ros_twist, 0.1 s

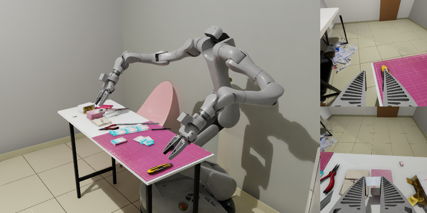R 673 -392 115, 59 24 -77, 36 -93 -1, 42. L 486 467 119, 74 6 -66, 9 -100 0, 47. Camera 982 1679 841, -33 -88 -34, -94 35 0

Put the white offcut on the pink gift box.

right_twist: {linear: {x: 0.012, y: -0.034, z: -0.006}, angular: {x: -0.01, y: 0.02, z: -0.03}}
right_gripper: {position: 0.039}
left_twist: {linear: {x: 0.000, y: 0.000, z: 0.000}, angular: {x: 0.00, y: 0.00, z: 0.00}}
left_gripper: {position: 0.048}
